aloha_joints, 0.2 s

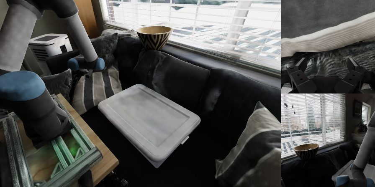R joints -145 -39 111 -154 -57 76, 277 520 193, -41 39 -83, -69 -72 0, 85. Camera 37 -537 781, 52 59 -61, 72 -69 -5
[-2.538, -0.687, 1.939, -2.690, -0.988, 1.327, 1.00]

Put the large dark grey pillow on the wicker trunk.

[-2.451, -0.619, 1.915, -2.782, -1.018, 1.406, 1.00]
